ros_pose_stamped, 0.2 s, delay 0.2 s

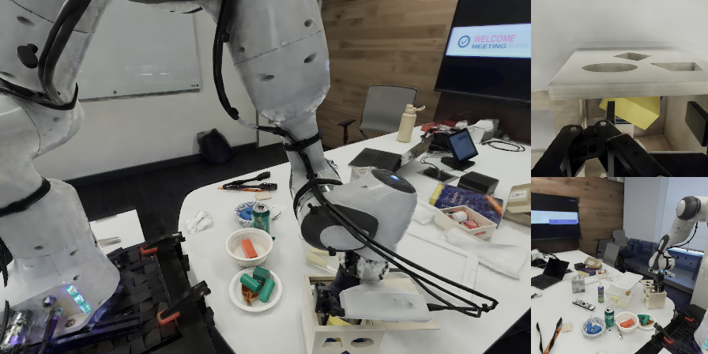R 449 -280 112, -9 5 -100, -86 50 10, 67. Camera 133 -493 636, 46 76 -46, 85 -52 0
pose: {position: {x: 0.4494, y: -0.2797, z: 0.1122}, orientation: {x: 0.496, y: -0.867, z: -0.042, w: 0.026}}
gripper: {position: 0.0667}

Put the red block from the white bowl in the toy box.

pose: {position: {x: 0.4443, y: -0.2760, z: 0.1392}, orientation: {x: 0.498, y: -0.866, z: -0.043, w: 0.027}}
gripper: {position: 0.0669}
